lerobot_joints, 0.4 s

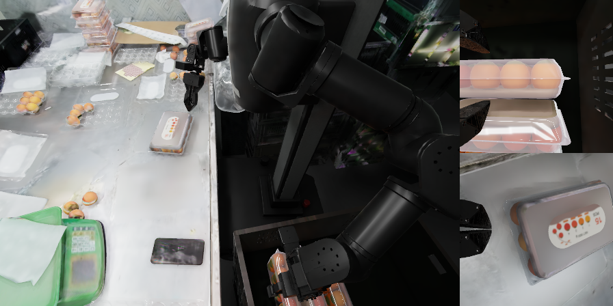R joints 25 -29 1 -128 27 38 68, 286 -215 28, 22 46 -86, 90 -44 0, 0. L joints 66 24 36 -95 -52 -23 -44, -66 526 -72, -1 0 -100, -99 -13 1, 70. Camera 112 633 756, -1 -62 -78, -100 2 0
{"right_j1.pos": 25.0, "right_j2.pos": -29.1, "right_j3.pos": 0.5, "right_j4.pos": -127.7, "right_j5.pos": 27.2, "right_j6.pos": 38.3, "right_j7.pos": 67.9, "right_grip.pos": 0, "left_j1.pos": 66.3, "left_j2.pos": 23.8, "left_j3.pos": 36.5, "left_j4.pos": -95.3, "left_j5.pos": -51.8, "left_j6.pos": -23.4, "left_j7.pos": -44.4, "left_grip.pos": 76}

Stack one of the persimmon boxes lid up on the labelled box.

{"right_j1.pos": 25.1, "right_j2.pos": -29.1, "right_j3.pos": 0.5, "right_j4.pos": -127.7, "right_j5.pos": 27.3, "right_j6.pos": 38.3, "right_j7.pos": 67.9, "right_grip.pos": 0, "left_j1.pos": 66.4, "left_j2.pos": 23.9, "left_j3.pos": 36.5, "left_j4.pos": -95.2, "left_j5.pos": -52.0, "left_j6.pos": -23.8, "left_j7.pos": -43.6, "left_grip.pos": 32}
